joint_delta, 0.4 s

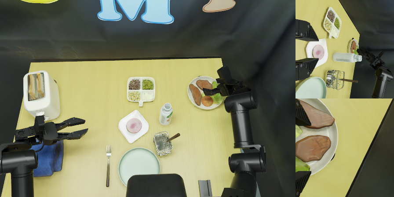R joints -43 -32 14 -64 6 45 55, 671 -365 62, 53 31 -78, 56 -83 5, 93. L joints 8 43 29 -115 23 31 -82, 394 284 217, 34 -84 -42, -93 -38 0, 37. Camera 47 22 1205, 43 -3 -90, -4 -100 1

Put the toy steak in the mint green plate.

R424560532696514387461484 L500500500500500500500501
